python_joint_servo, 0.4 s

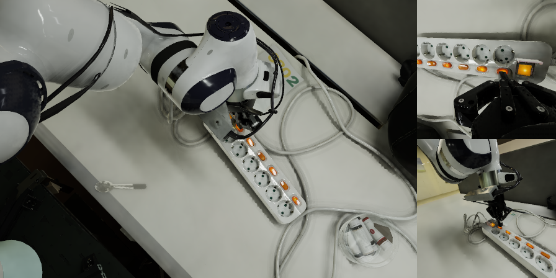R joints 15 39 -23 -116 4 151 1, 579 -127 60, -4 -22 -97, 16 96 -22, 0. Camera 311 -277 1039, 19 18 -97, 69 -73 0
arm.servo_j([0.263, 0.682, -0.409, -2.022, 0.076, 2.630, 0.020])
arm.gripper.move(0.000)

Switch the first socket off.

arm.servo_j([0.239, 0.626, -0.408, -2.026, 0.085, 2.597, -0.011])
